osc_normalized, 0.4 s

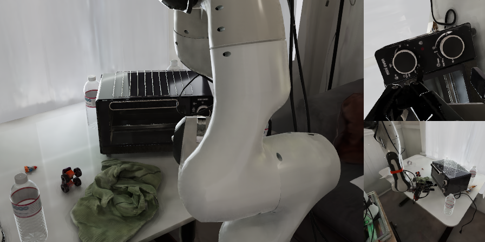R 520 -150 115, 86 -44 -26, -11 33 -94, 65. Camera -418 307 767, 80 -34 -49, -39 -92 0

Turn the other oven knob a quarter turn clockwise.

[0.000, -0.007, -0.007, -0.004, 0.004, -0.003, -0.47]
